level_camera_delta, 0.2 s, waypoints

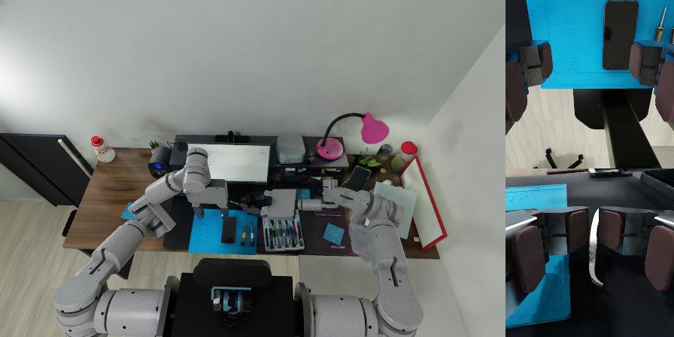R -47 1306 675, -94 30 17, 19 5 98, 16. L -168 1164 541, 0 100 0, 100 0 -7, 95. Camera 1334, 1 82 57, 100 -1 0

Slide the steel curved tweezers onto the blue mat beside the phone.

R491499499501500501499 L489495503500502500497
